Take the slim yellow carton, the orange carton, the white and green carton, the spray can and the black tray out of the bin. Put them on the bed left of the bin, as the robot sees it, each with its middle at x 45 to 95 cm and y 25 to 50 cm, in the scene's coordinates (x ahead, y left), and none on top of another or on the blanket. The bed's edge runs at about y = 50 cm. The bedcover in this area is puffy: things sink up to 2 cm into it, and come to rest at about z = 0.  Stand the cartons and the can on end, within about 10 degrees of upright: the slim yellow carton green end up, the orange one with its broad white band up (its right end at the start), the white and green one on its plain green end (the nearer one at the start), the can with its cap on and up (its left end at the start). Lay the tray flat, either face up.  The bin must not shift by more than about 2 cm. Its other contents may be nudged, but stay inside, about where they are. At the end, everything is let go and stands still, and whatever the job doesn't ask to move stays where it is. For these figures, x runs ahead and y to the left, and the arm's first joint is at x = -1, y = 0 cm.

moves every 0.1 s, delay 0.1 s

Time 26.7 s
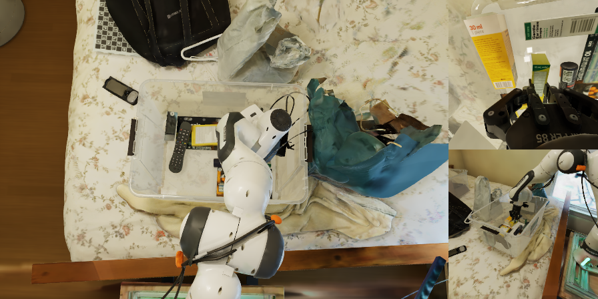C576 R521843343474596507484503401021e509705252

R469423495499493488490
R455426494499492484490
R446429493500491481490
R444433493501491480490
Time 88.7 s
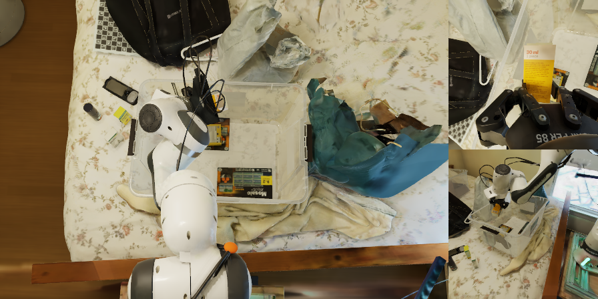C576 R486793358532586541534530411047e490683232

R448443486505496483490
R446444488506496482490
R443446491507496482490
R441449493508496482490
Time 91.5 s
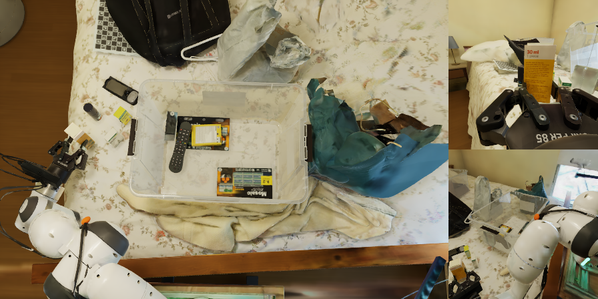C576 R379827342543500590590498457046e424742239

R503515502503503500490
R504514502502503500490
R504512502502503500490
R504511501502503501490
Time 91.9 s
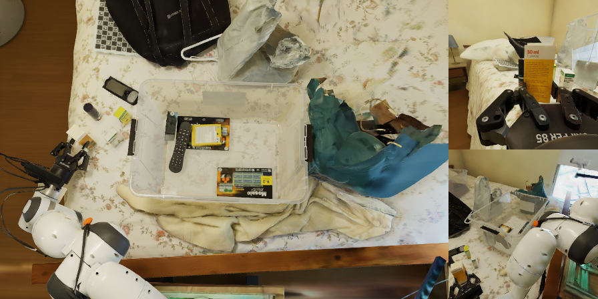C576 R378833342543500590590498457046e423748239

R504509501502502501490
R504509501502502500490
R504508501502502500490
R504508501502502501490
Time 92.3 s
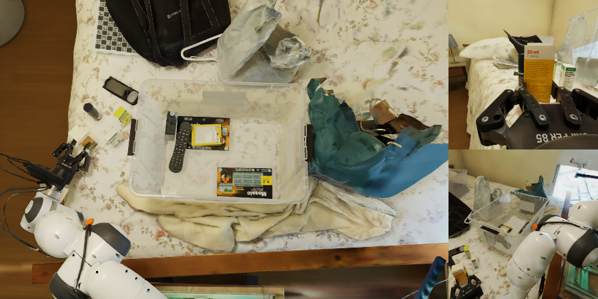C576 R378836342543500590590498457046e422752239

R504508501502502501490
R504507502502502501490
R504507502502502501490
R504506502502502501490
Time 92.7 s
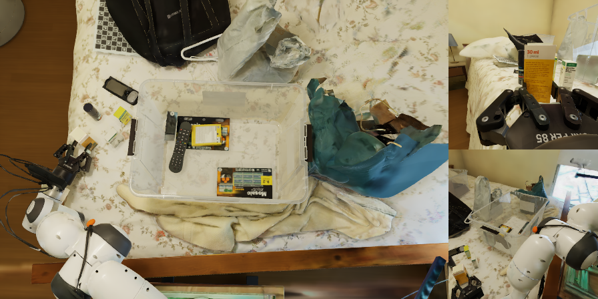C576 R378839342543499590590498457046e422755238

R504506501
R505505501
R505505500
R506505500
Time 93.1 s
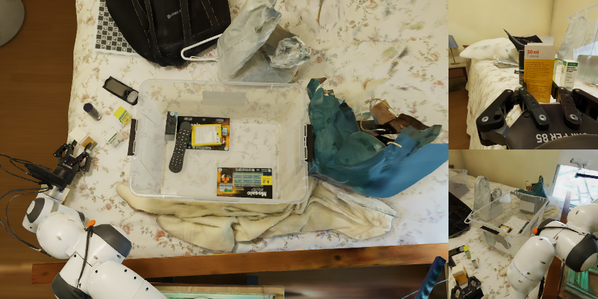C576 R378839343543498590590499457046e422756238

R506505500
R506505500
R506505500
R505505500
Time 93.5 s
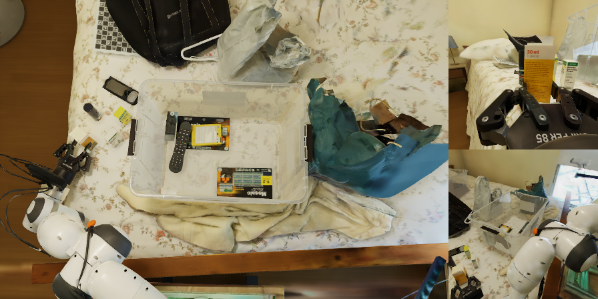C576 R378839343543498590590499457046e422757238

R503502499500501500526
R500500499500500500526
R499500499500500500526
R499499499500500500525
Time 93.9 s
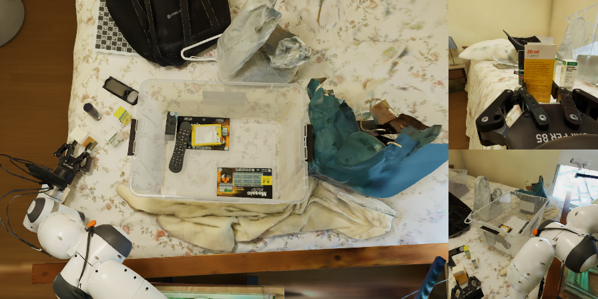C576 R378839343544497590590499456051e422758238

R498496499500500500516
R496494499500500501507
R494492495
R491492491
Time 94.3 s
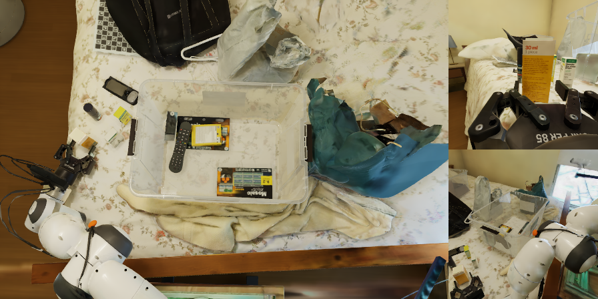C576 R379841343544497590590499456072e422758238

R489488484
R487482479
R488468477
R490456478
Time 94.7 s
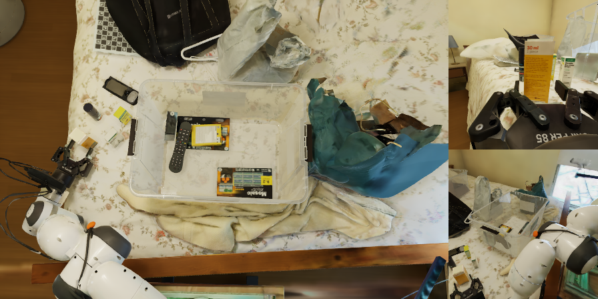C576 R376840340543497590590499457071e421758237

R494444482
R499438485
R503439488
R506443489
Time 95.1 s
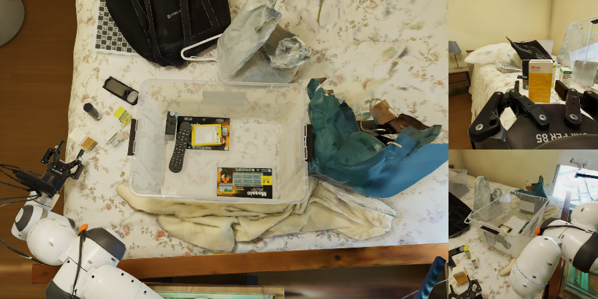C576 R372829337543496590590502457071e420751235

R508452489497501498500
R510460490497501497500
R511471491497501497500
R511480492497501497500
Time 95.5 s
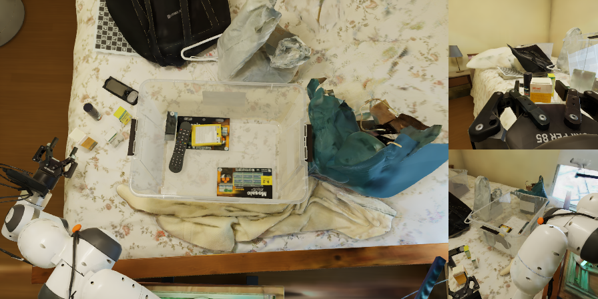C576 R371818336543496590590503457071e420741234

R511485493497501497500
R510487493497501497500
R509487494497501498500
R508486494497501498500
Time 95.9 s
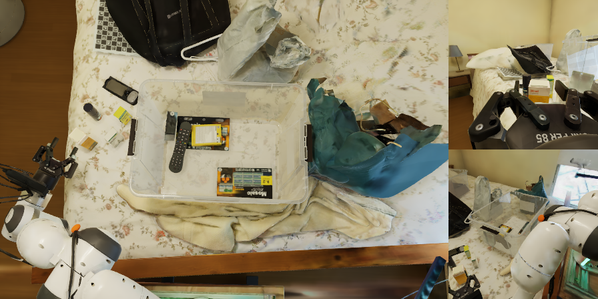C576 R372817335543496590590502457071e421738234

R506487495498501498500
R505489495
R503495496
R502500497
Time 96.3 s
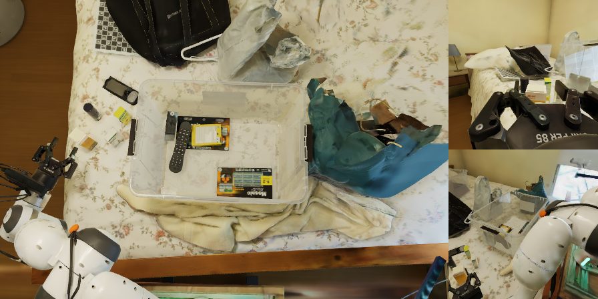C576 R373814334544497590590500456071e422735234

R501503499
R500504501
R499503502
R498502502
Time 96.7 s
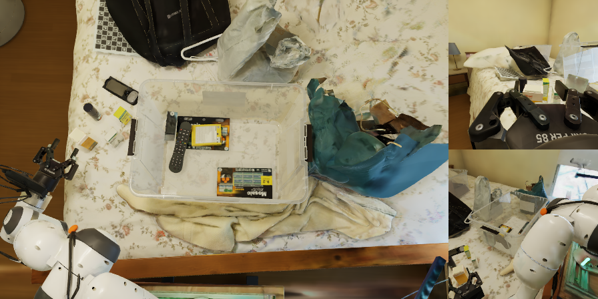C576 R374814333544497590590499456071e422733234

R497501502
R497501502
R497501502
R497501502
R497501502
R497502502
R498502501
R498503501
R498503500
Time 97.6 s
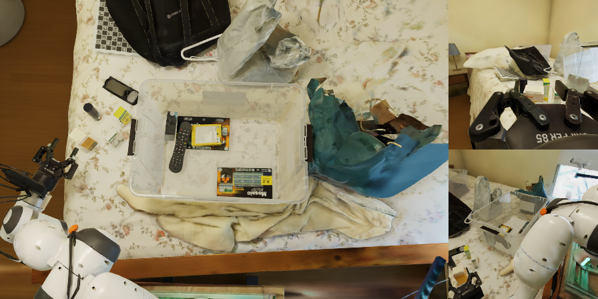C576 R374813334544497590590499456071e422733234

R498502500
hold
hold
R499498500
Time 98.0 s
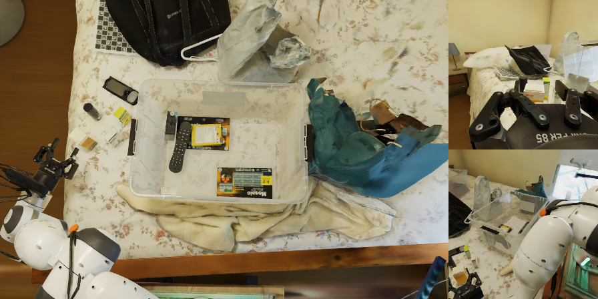C576 R374814334544497590590500456071e422734234

hold
hold
hold
hold
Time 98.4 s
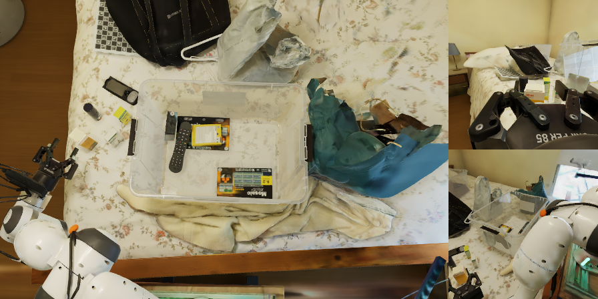C576 R374814334544497590590500456071e422734234

hold
hold
hold
hold
